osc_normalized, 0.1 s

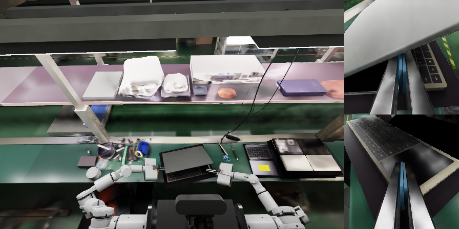R 387 -179 31, 33 84 -43, 93 -37 0, 0. L 382 143 83, 14 -90 -42, -99 -16 0, 0. Camera -42 73 1251, 64 2 -77, 0 -100 -3

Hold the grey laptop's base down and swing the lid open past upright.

[0.000, 0.000, 0.000, 0.000, 0.000, 0.000, 1.00, 0.013, 0.004, 0.031, 0.000, 0.000, 0.000, 1.00]
